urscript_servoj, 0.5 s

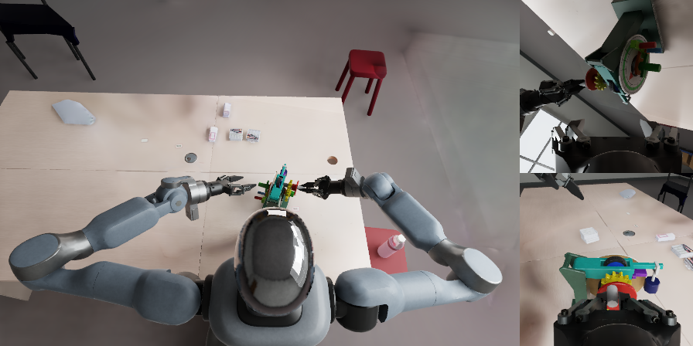R joints -15 16 -27 106 52 -14 -44, 453 -140 203, 25 80 -55, 96 -30 1, 15. L joints -56 -10 99 -127 70 -15 -5, 429 68 290, 46 -78 -42, 64 62 -45, 80. Camera -116 27 1247, 52 0 -85, 2 -100 1
servoj([-0.2604, 0.2787, -0.4755, 1.8431, 0.9159, -0.2462, -0.7702]) # right
rq_move(217) # right
servoj([-0.9712, -0.1818, 1.7236, -2.2244, 1.2234, -0.2579, -0.0928]) # left
rq_move(58) # left

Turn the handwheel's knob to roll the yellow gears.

servoj([-0.2822, 0.2716, -0.4861, 1.8530, 0.9149, -0.2239, -0.7615]) # right
rq_move(255) # right
